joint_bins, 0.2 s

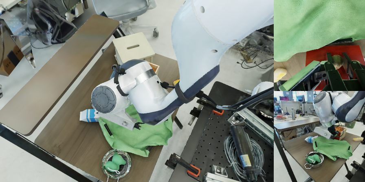R joints 4 41 7 -109 -64 131 144, 609 1 46, 14 -59 -80, 98 16 6, 24. Camera 359 363 730, 30 -46 -84, -84 -54 0

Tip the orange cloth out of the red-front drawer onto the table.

126 119 127 111 118 137 133 0
